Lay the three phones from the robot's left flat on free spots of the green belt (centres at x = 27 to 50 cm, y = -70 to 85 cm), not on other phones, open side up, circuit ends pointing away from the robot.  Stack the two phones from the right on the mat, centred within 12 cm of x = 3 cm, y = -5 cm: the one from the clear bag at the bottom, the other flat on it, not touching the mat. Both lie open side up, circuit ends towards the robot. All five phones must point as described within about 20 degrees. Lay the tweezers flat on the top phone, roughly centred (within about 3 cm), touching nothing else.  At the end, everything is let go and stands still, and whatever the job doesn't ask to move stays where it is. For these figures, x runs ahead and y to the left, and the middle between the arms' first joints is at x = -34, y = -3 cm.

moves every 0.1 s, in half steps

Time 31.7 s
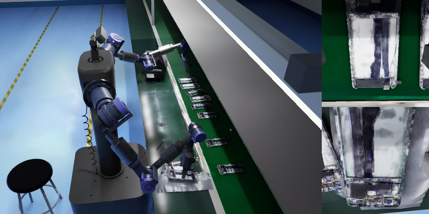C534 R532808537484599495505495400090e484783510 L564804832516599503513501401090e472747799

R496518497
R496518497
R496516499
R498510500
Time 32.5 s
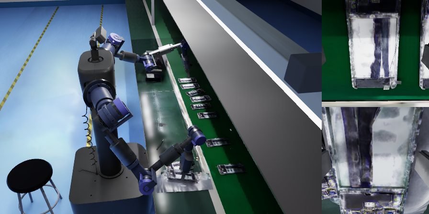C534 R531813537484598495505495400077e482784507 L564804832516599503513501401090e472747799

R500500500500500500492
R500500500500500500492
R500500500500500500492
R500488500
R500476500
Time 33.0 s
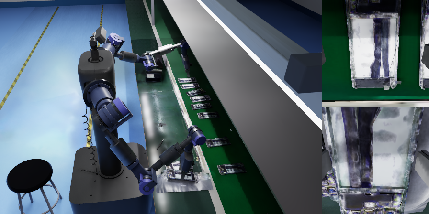C534 R531812537483598494505495400077e482784507 L564804832516599503513501401090e472747799

R500480500
R500480500
R500476500
R502480500
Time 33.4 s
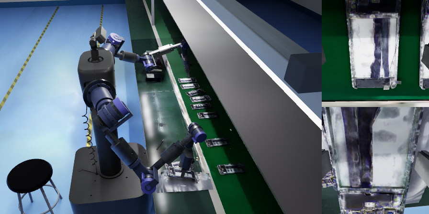C534 R531807537482598494505495400077e485783508 L564804832516599503513501401090e472747799

R502492500e510492489
Re506494487
hold
hold
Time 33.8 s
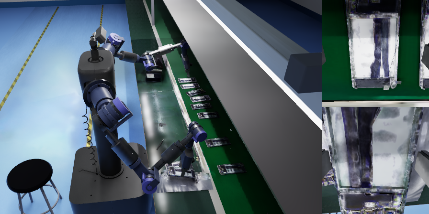C534 R531806537483598495505495400077e486782507 L564804832516599503513501401090e472747799

hold
R502502512e503500506
R505506549502498500490e511500524
R509512596506494499490e520498545
R509514641508492497490e526496564
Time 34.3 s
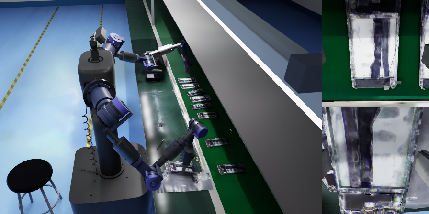C534 R533808551484599497506498400077e489781513 L564804832516599503513501401090e472747799

R505512674509492495490e533492583
R493508697509490493490e538484594
R480502709507490493490e539476600
R466498707505492493490e540468604
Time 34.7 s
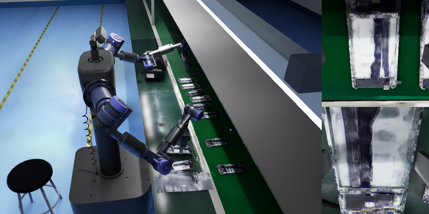C534 R530810593488599502511503401077e497777533 L564804832516599503513501401090e472747799

R455496696503492492490e537462602
R450496677501494490490e533456597
R449498653502496488490e527454586
R453500623499498490490e522456576
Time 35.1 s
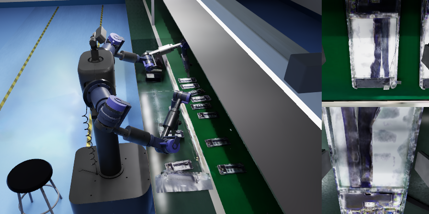C534 R519810629495600502513503401077e504769552 L564804832516599503513501401090e472747799

R461500594497498490490e518460563
R473502565499500492490e512468546
R485502536e507482525
R494500513e503492510
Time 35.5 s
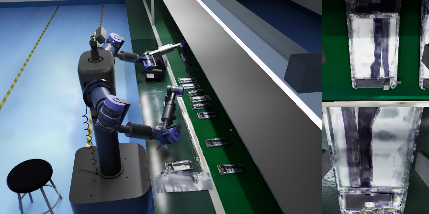C534 R514810642499600502513502401077e506763561 L564804832516599503513501401090e472747799

hold
hold
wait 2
R500512500
R500524500
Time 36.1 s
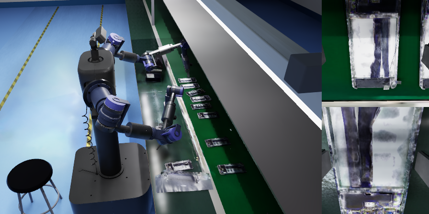C534 R514812642499600502513502401077e506763561 L564804832516599503513501401090e472747799

R500526500
R500524498e480518501
R500516498e477518505
R498510500
